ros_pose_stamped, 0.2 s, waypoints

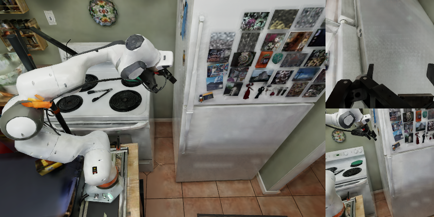R 370 331 372, 47 41 -78, -49 86 16, 79. Camera 242 -431 925, 8 69 -72, 99 -12 0
pose: {position: {x: 0.3696, y: 0.3311, z: 0.3717}, orientation: {x: -0.217, y: 0.918, z: 0.155, w: 0.294}}
gripper: {position: 0.0786}

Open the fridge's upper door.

pose: {position: {x: 0.3840, y: 0.2453, z: 0.3636}, orientation: {x: -0.186, y: 0.902, z: 0.092, w: 0.379}}
gripper: {position: 0.0782}
